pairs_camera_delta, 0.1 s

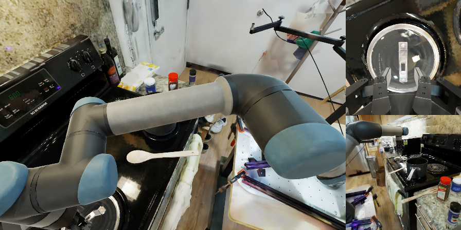R -258 291 453, 0 64 76, -70 -54 46, 42. Camera 845, 0 -65 -76

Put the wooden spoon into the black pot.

position x=+12 y=-19 z=-2 rotation rx=-0.2 ry=+1.3 rz=+2.1
